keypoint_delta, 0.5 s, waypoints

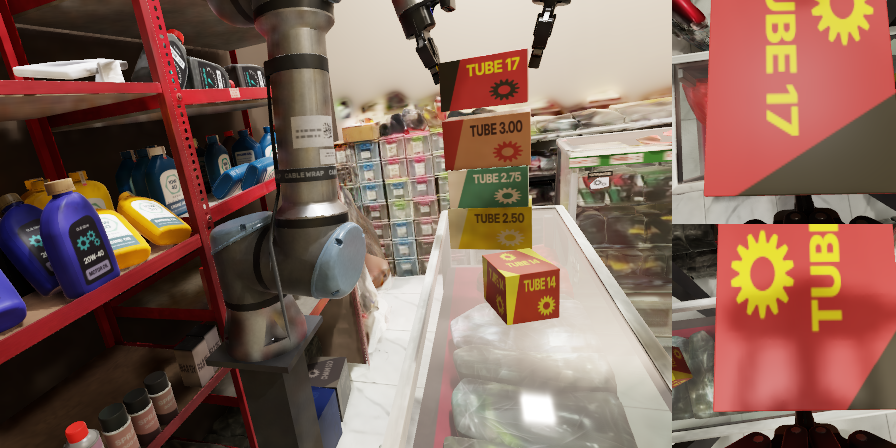R 447 -26 950, -24 96 12, 44 0 90, 0. L 256 -26 1042, 25 96 -12, -43 0 -90, 0. Camera 405, -4 28 96, 99 15 0

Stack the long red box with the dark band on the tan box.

R509518505498500502498499502 L497520510499499495503499504
